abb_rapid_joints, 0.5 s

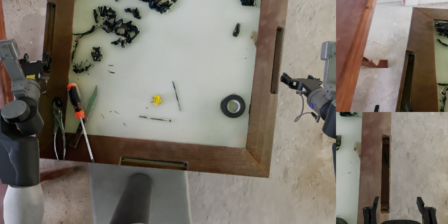R joints -5 78 -8 -83 87 49 -9, 424 -552 97, 42 -8 -91, -19 -98 0, 69. L joints -11 6 10 -87 -18 51 19, 562 232 45, 71 9 -70, 7 -100 -6, 52. Camera 379 -132 965, -3 -3 -100, -9 -100 3
T_ROB_R: MoveAbsJ [-5.2,78.1,-8.4,-83.1,87.1,49.3,-9.0], vmax, fine, tool0;
T_ROB_R: g_MoveTo 69.5;
T_ROB_L: MoveAbsJ [-11.2,6.3,10.0,-86.9,-18.1,50.5,18.9], vmax, fine, tool0;
T_ROB_L: g_MoveTo 52.0;

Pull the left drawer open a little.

T_ROB_R: g_MoveTo 70.4;
T_ROB_L: MoveAbsJ [-13.3,7.2,10.4,-83.0,-18.2,48.6,17.7], vmax, fine, tool0;
T_ROB_L: g_MoveTo 51.9;
